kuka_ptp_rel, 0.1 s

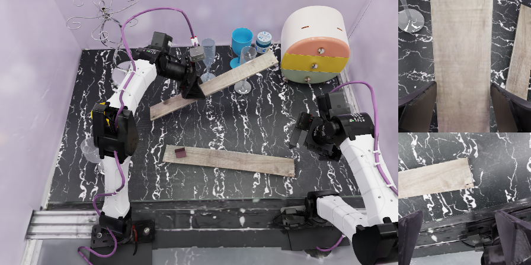R joints 2 55 55 -69 1 29, 170 -286 154, 35 -3 -94, -43 -89 -13, 91. L joints -20 127 118 -53 57 43, 421 14 174, -5 -88 -47, -97 -6 22, 69. Camera -174 47 962, 47 -1 -88, -8 -100 -3

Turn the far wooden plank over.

R: PTP_REL {A1 0.00, A2 -0.03, A3 -0.26, A4 0.01, A5 0.12, A6 0.10}
R: GRIP(91.0)
L: PTP_REL {A1 -0.67, A2 2.89, A3 3.60, A4 -2.74, A5 -2.53, A6 3.81}
L: GRIP(50.1)
